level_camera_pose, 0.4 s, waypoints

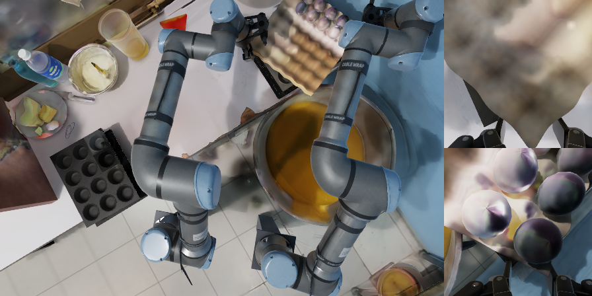R 415 1064 488, -22 95 22, 18 -18 97, 42. L 19 1072 454, 26 96 3, 12 0 -99, 59. Camera 1256, -8 99 8, 100 8 0
R604766372478595522518482597042 L505768364526596503512500401059

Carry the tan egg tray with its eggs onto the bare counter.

R603766372478595522519482597042 L505768364526596503512500401060
